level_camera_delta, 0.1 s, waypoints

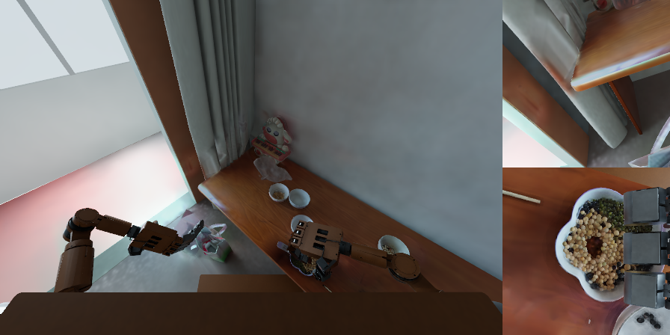R 246 765 179, 37 86 -36, 6 -40 -91, 46, tips -134 -50 133, -144 -103 129, -122 -131 124, -100 -159 117. L -394 768 357, -31 26 91, 95 1 32, 121, tips -131 38 143, -216 178 106, -192 209 105, -162 233 93. Base. Camera 880, 0 73 68, 100 0 0

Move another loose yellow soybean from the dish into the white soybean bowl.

R498499505500499500499t500501501i500500499m500500499r500500500 L500500500t500499500i501500501m501499501r501499501 B500500500
